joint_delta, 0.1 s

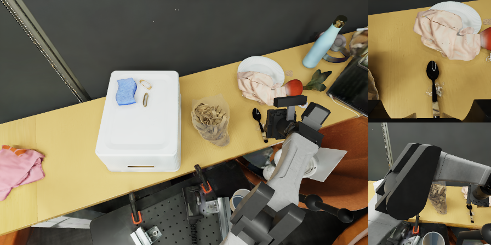R joints -47 135 120 -39 -31 -35, 435 -367 115, 71 -1 -70, -2 -100 0, 40. Camera 150 0 827, 45 -7 -89, -15 -99 0

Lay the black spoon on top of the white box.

R485547517503480461499
